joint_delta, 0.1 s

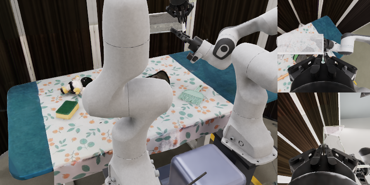R joints 84 -57 -108 -144 93 117 -23, 538 -216 306, 64 63 44, -76 59 27, 7. L joints -19 -7 -24 -121 -17 138 -44, 434 -190 398, 22 -40 -89, -59 -78 21, 6. Camera -557 458 747, 77 -33 -54, -40 -92 0

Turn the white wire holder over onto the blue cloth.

R477519508470497511596494 L505558483608563362379494
